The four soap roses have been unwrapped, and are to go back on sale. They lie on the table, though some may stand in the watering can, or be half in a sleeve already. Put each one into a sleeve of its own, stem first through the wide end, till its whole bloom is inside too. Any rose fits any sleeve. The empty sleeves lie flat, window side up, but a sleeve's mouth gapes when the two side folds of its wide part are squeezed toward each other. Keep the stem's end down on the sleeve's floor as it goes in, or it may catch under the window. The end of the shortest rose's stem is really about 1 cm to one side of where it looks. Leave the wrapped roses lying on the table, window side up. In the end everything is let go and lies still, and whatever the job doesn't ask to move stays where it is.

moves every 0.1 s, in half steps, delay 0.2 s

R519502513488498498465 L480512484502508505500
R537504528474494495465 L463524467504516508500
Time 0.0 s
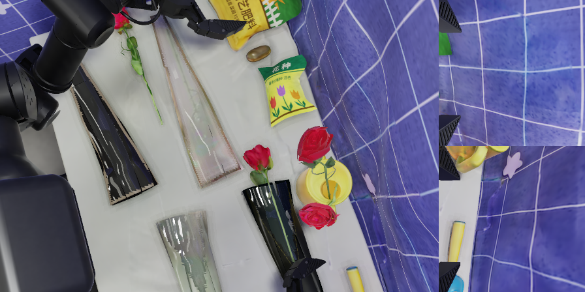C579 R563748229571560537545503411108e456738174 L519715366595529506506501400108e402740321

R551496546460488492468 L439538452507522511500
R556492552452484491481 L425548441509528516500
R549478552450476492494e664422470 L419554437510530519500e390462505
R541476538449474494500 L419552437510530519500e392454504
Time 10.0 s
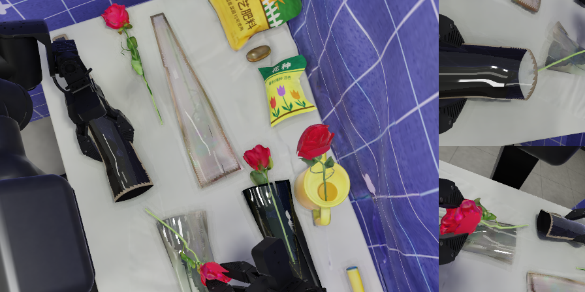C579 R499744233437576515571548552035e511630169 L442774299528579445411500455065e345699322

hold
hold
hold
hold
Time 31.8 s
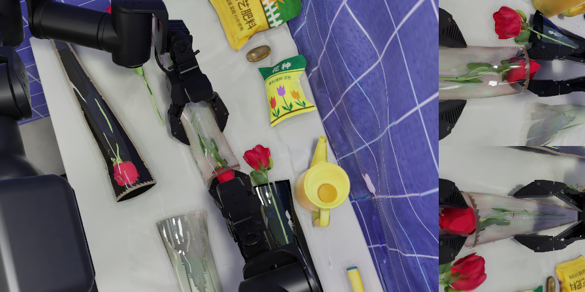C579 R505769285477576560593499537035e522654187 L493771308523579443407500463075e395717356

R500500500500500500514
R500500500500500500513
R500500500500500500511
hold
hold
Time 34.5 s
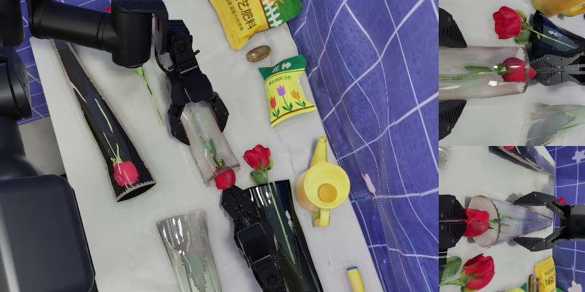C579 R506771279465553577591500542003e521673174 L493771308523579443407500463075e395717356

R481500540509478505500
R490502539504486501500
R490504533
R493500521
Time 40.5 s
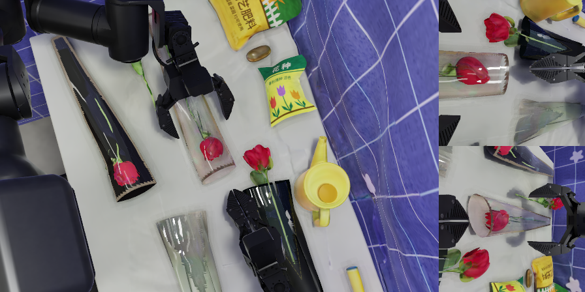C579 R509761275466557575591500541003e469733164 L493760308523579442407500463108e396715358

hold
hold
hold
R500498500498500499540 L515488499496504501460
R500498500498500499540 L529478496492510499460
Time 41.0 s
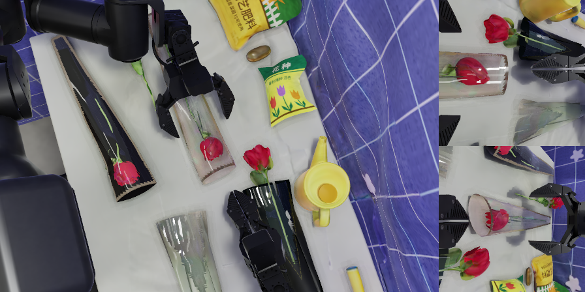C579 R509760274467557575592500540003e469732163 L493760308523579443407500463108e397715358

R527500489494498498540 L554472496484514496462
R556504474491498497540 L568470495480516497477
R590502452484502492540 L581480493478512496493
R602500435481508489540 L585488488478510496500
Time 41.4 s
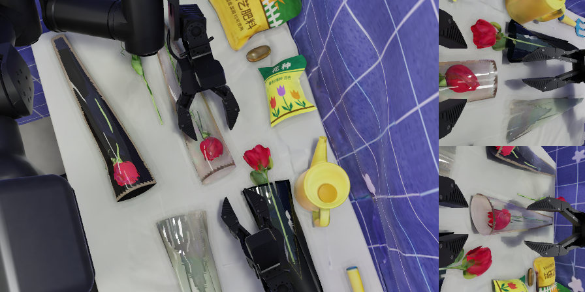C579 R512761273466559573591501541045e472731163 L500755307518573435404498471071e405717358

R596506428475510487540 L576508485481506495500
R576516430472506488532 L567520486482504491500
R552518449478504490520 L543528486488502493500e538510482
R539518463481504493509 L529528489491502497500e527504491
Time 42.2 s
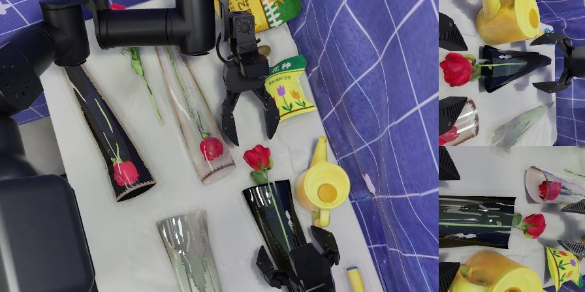C579 R536765254478578558593500536108e485722158 L520758302517557420402500479067e426723350

hold
R495516513 L506522489
R494534523 L513540481500504500500
R491546520 L511554474
R493548512 L509554474
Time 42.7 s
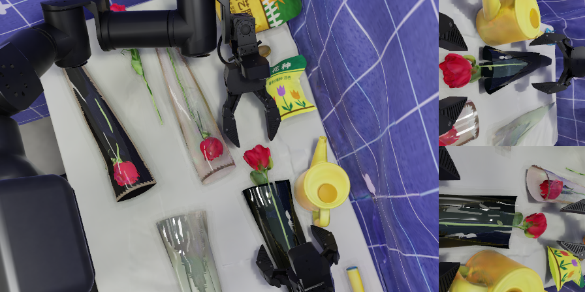C579 R536766254478579558593499536108e485722158 L521759302517557420402500479067e426724350

R497542503 L506546479
R496532501 L504534484
R498518499 L503518492
R496510499 L501506498
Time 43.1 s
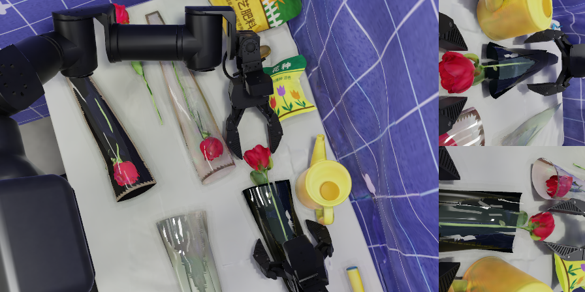C579 R535775257478579558593499536108e484724161 L523769296516557420402500481067e430726345

R498504499
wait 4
R498502499499500502491 L500502500500500500491
R500500500499500502491 L500502500500500500491
R500498500500498500482 L500500500500500500482
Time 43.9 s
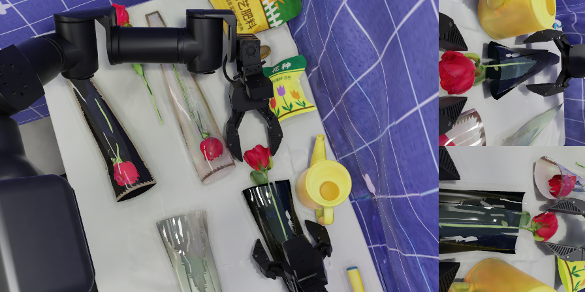C579 R535776257478579558593500536108e484724161 L523771296515557420402500481067e430727344

R502496501500498500482 L500500500500500500482
R500494500500500500482 L500500500500500500482
R500492500500500500482 L500500500500500500482
R501490498500500500482 L500500500500500500482
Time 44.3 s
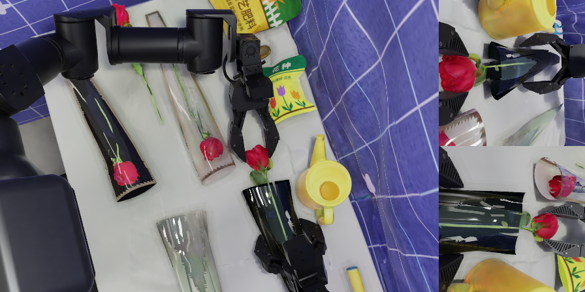C579 R535776257477579557593500536090e484724161 L523771296516557420402500481048e430727344

R501490496500500500482 L500500500500500500482
R500490494498500499482 L500500500500500500487
R500492494498500499482 L500500500500500500488
R500494494497500501484 L500500500500500500491
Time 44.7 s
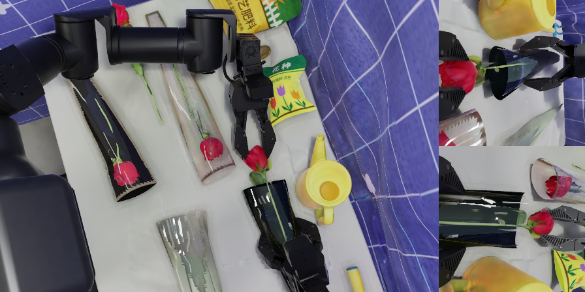C579 R535774257478578558593499536074e484724161 L523771296516557420402500481035e430727344

R499488497500500500490 L500500500500500500491
R501490498500500500492
R500494500500498500492
R500498500500498500492
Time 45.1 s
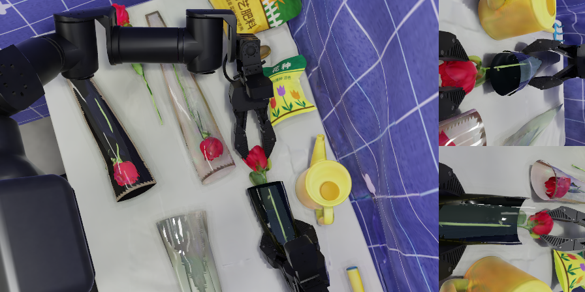C579 R535772257478579557593500536064e485724160 L523771296516557420402500481035e430727344

hold
hold
hold
L498492487504498501490
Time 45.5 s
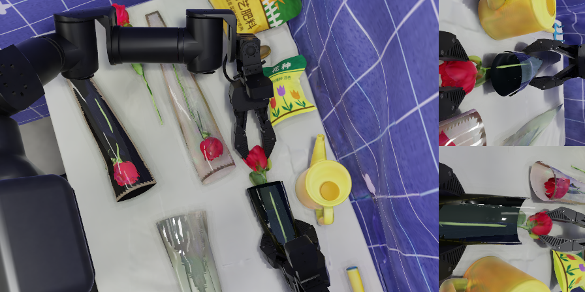C579 R535772257478579557593500536064e485723160 L523771296516557420402500481035e430727344

L499482474506496502490
L499476455508496501490
L501476443509496503490
L507482439
L513488441
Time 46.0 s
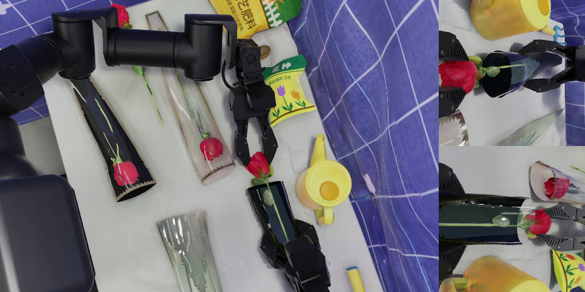C579 R535772257478579557593500537064e485723160 L524768290517562423403499477035e429727344

L513494458
L512496468
L506498483
L502498490
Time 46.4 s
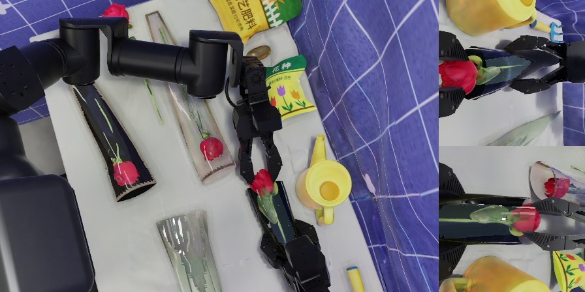C579 R535772256478579557593500537064e485723160 L526766281517563424403499477035e432728342

hold
hold
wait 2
L499498497500500500514
L501498498500500500513
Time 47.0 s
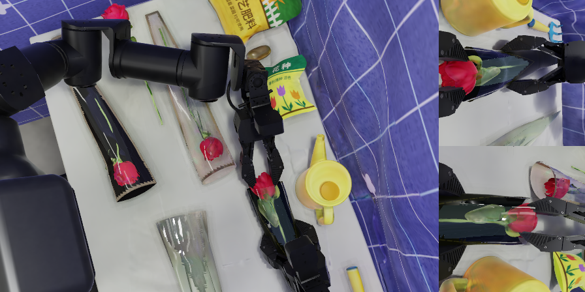C579 R535772256477579557593500537064e485723160 L526766280517563424403499477034e432729341

L499498497500502500510
hold
hold
hold
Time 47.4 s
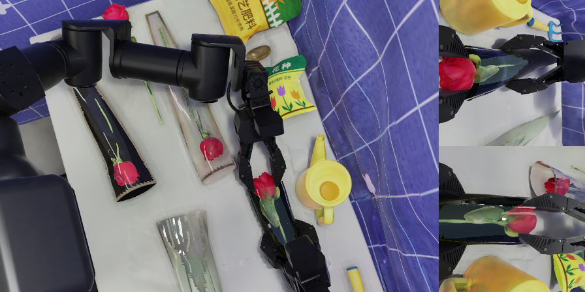C579 R535772256478579557593500537064e485723160 L526766279517563424403499477045e433729341

hold
L494504517489504496500
L488508534479510494500
L485518548476510496500
L485520548475510498500
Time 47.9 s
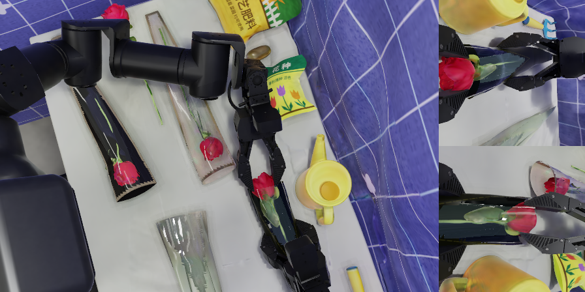C579 R535772257478579557593500537064e485723160 L525765280515558420402500481046e432729341

L492514529485506499500
L501508515
L503498503
hold
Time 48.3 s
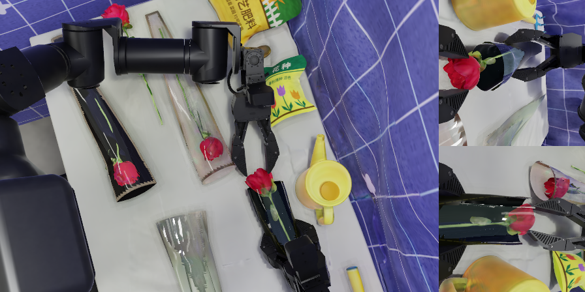C579 R535772257478579557593500537064e485723160 L523768287511547412401500487046e433729340

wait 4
R500504500 L498506510
R500508500 L497512520
R501510498 L497512520
R500510500 L498510516
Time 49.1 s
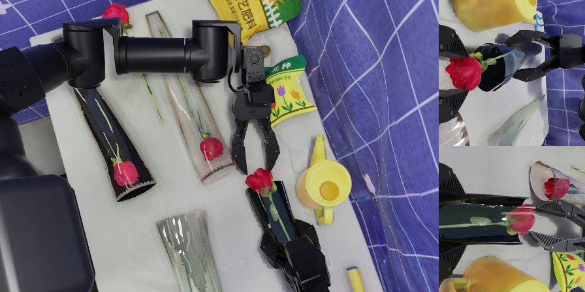C579 R535772257477579557593500537064e485723160 L523768288511547412401500487046e434728340

R500508500 L498504510
R500506500 L501500504
R500504500
hold
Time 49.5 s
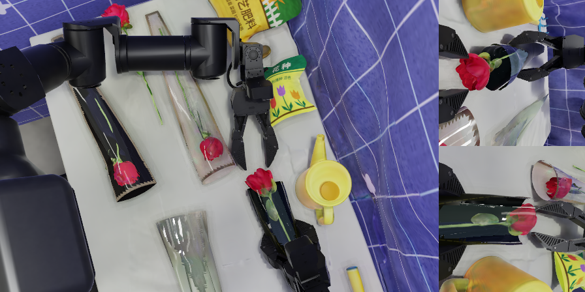C579 R536773256477579557593500537064e485724160 L522770290511547412401500487046e434728340

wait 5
L498504499500500500461
L496508499500500500461
L499508485500496500469
L501506473500492500488
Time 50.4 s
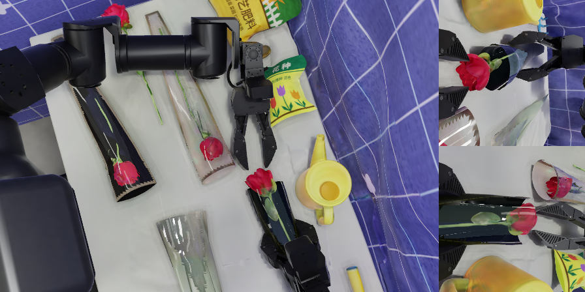C579 R536773257478579557593500537064e485724160 L522770291511547412401500487028e434728340

L505500462500488500500
L510498461499486502500
L511496457499488502500
L514494456500488500500
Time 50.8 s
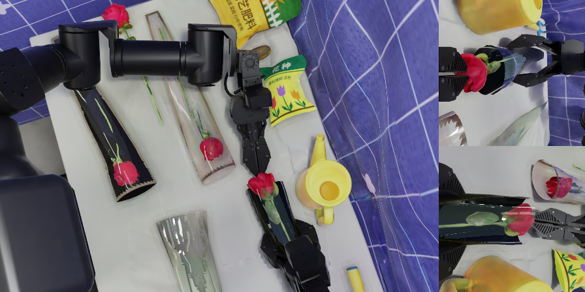C579 R536773257478579557593500537064e485724160 L524770286518547414402500480003e431730339

L515494452500492500500
L515498452
L512500460
L511500470
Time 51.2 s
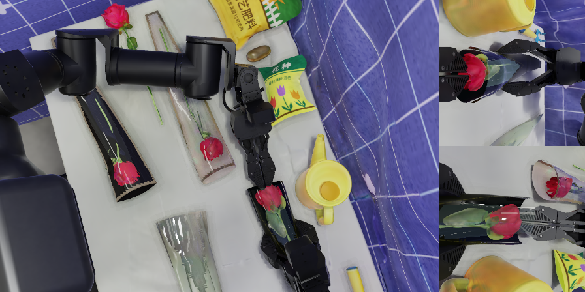C579 R536773257478579557593500537064e485724160 L527769278524547415404500473003e429732337

L506500477
L501500479
L490496503
L483494524
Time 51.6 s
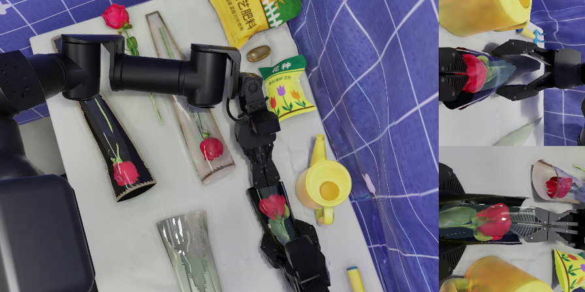C579 R536773257478579557593500537064e485724160 L530770274524548416404500472002e431733335

L473486552504500501500
L471482568510498502500
L478470556516500504500
L483464534521500506500
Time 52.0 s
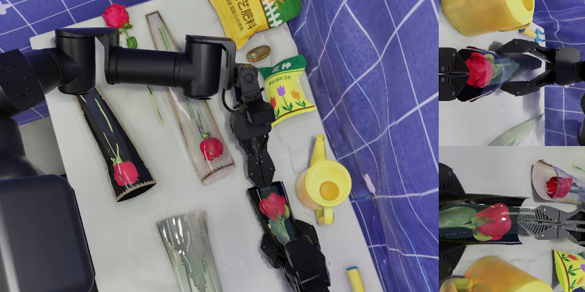C579 R536773257478579557593500537064e485724160 L526768281523549416404500473002e428731339

L492464516518500502500
L495470509512502502500
L495488502506502502500
L500496500
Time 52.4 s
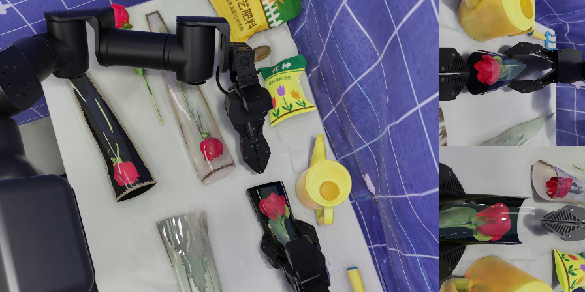C579 R536773257478579557593500537064e485724160 L523762288522560423404500472002e425727345

hold
hold
R498502499500500500540 L499480508502492501532
R498502499500500500540 L498456516501486498532
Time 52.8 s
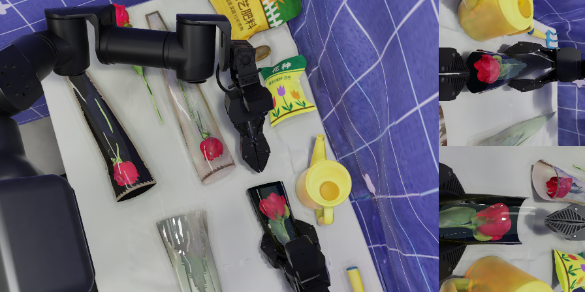C579 R536773257478579557593500537064e485724160 L523760288521561424404500473002e425726347

R502462501502500501538 L491426531502480494525
R504424501503500499521 L481416542502476494510
R507404505520502503509 L465416551505480491500
R502406505536504511500 L454426558508486490500
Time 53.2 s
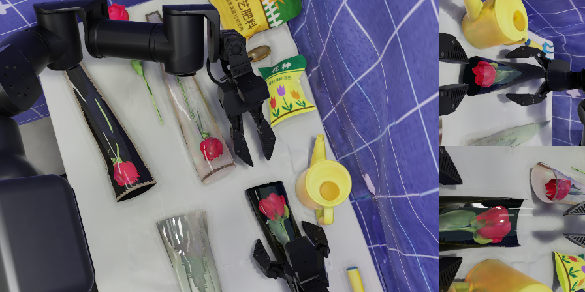C579 R534771256476579557593502536103e484724160 L522750293531562427407501462032e420725350

R495424496548506515500 L441442564511490487500
R489434496552506515500 L431456567512494485500
R476452489554508511500 L421474567516498486500
R466456488556510505500e410530489 L416486568517500487500
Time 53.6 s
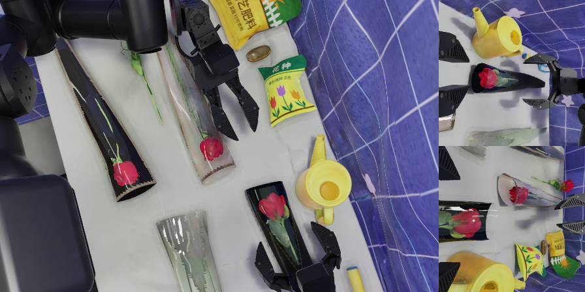C579 R533753257472559576594499535108e479725157 L512736305542563434412511454034e406720355

R438478482551510493500e386528487 L414500567519502488500
R421496478547510483500 L412510566519502490500
R401516475527508472500 L414518562520502492500
R398530470510512461500 L414526562524502494500
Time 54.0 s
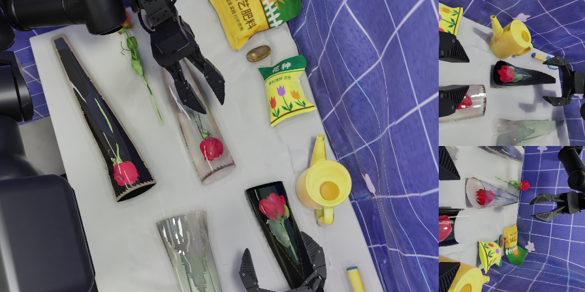C579 R525745255477527594595484527108e460730155 L496733318547566442413526458034e386716353

R402528471490510456500 L416532561525502496500
R410530472477512458500 L416538561524500498500
R425518473464510464500 L420544563524496504500
R432516471456510474500 L422550563523494508500
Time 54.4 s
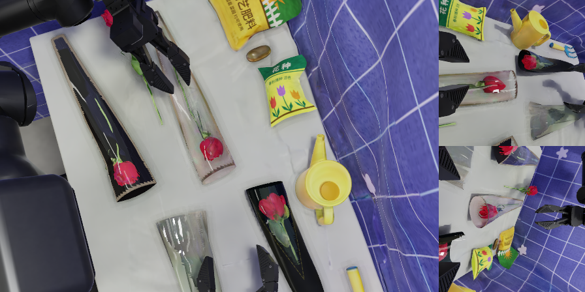C579 R506751251492529595588457521108e435728152 L479738330549572452413537466034e370715343

R448510473452510491500 L427550561524492511500e445466470
R455514471450510508500 L429554562524488515500e449460475
R466516475458508523500e498494493 L431554560523488519500
R473520482464508534500e533518501 L437552558522486521500
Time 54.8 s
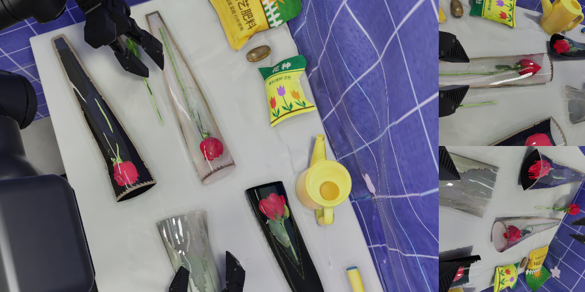C579 R494757244503560580584456530108e418720148 L465748342547582468413538469034e360712335

R482524485472506537500 L446546555520484520500
R491522490481504536500 L453540547516486521500
R498520493486504527500 L466530535512490515500
R502516494491504518500e553510487 L474522525509492512500
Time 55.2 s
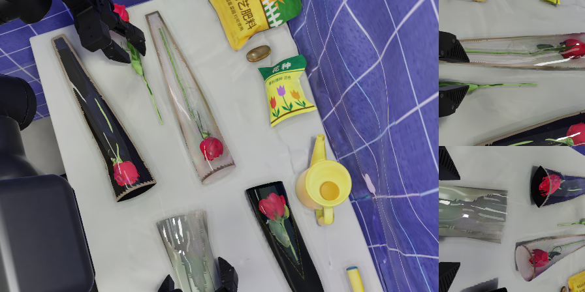C579 R488764239489577563594487532108e422722148 L453758354537592486411530466034e354707332

R500506500497500509500e534500482 L485514512504494508500e492482505
L493506502e494486506
R503496503 L497502497
R504496501
